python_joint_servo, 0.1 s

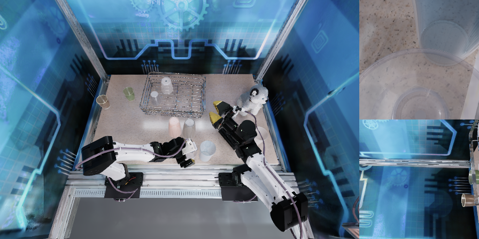R joints 20 41 24 21 -19 90, 268 -151 297, 78 62 7, 7 3 -100, 92. L joints -69 85 37 3 0 0, 132 -45 69, 24 -65 -72, -94 -35 0, 93. Camera -170 1 957, 50 1 -87, 1 -100 0
right.servo_j([0.342, 0.715, 0.416, 0.370, -0.332, 1.572])
right.gripper.move(0.092)
left.servo_j([-1.209, 1.487, 0.645, 0.045, 0.006, -0.004])
left.gripper.move(0.093)

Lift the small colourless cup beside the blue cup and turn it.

right.gripper.move(0.093)
left.servo_j([-1.206, 1.489, 0.652, 0.046, 0.011, -0.005])
